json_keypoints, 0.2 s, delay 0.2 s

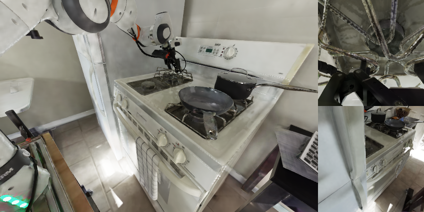R 867 57 60, 35 -10 -93, 26 97 0, 76. Camera 139 -407 284, 66 53 -53, 65 -76 4
{"arm": {"points": [824.5, 68.5, 171.9, 854.2, 10.6, 60.2, 878.9, 103.2, 59.9]}}

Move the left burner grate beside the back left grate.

{"arm": {"points": [823.8, 67.8, 170.2, 851.7, 3.7, 58.6, 879.6, 108.5, 58.1]}}
